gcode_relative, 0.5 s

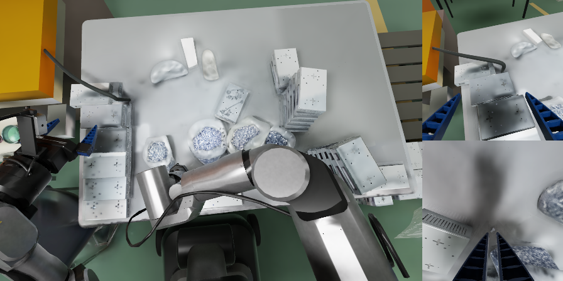R 275 26 31, 12 -20 -97, 85 52 0, 12. L 439 324 206, 78 -19 -59, -25 -97 -2, 101. Camera 267 -23 754, 18 -3 -98, -9 -100 1

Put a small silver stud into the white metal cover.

T1 G91 G1 X1.0 Y1.3 Z2.4 A1.7 B1.1 C-19.4 S10.4
